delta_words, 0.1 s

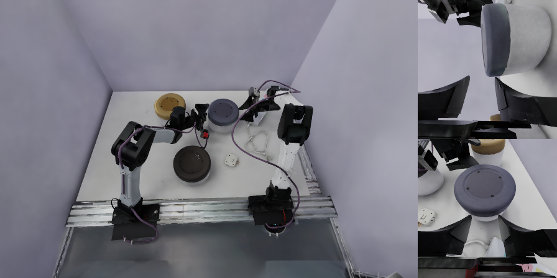R 185 752 612, -96 27 9, 9 1 100, 69. L -3 722 599, 86 16 49, -14 99 -8, 64. Camera 857, 1 86 51, 100 -2 0

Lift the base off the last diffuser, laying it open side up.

R left 17 up 2 near 4 tipnear 1 ccw 1 tipleft 1 open 1 L right 16 up 4 near 7 cw 3 tipright 1 open 1
